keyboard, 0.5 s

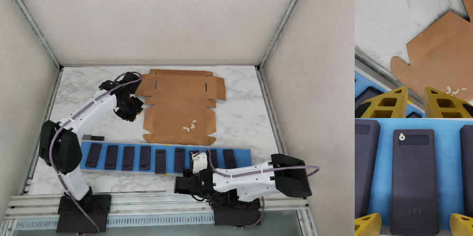R 114 930 274, -1 82 57, 100 -1 4, 65. L -148 837 492, 16 97 19, 62 -25 74, 15. Camera 977, 3 87 50, 100 -4 0

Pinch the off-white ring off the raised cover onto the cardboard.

R> a1 r2 x65 L> x1
